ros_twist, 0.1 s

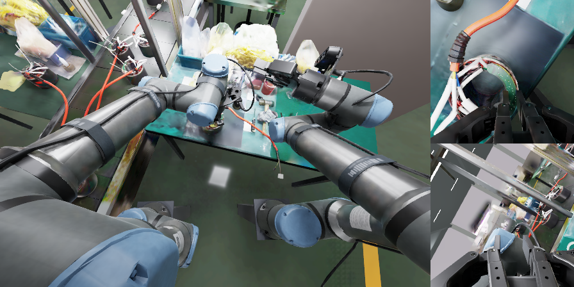R 423 -129 420, 50 87 0, 42 -24 -87, 33. L 415 -14 116, -2 -2 -100, -95 -32 3, 13. Camera 76 0 751, 35 -1 -94, -2 -100 1

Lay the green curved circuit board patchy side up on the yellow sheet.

right_twist: {linear: {x: 0.000, y: 0.000, z: 0.000}, angular: {x: 0.00, y: 0.00, z: 0.00}}
right_gripper: {position: 0.032}
left_twist: {linear: {x: 0.002, y: -0.003, z: 0.005}, angular: {x: 0.00, y: 0.00, z: 0.00}}
left_gripper: {position: 0.000}
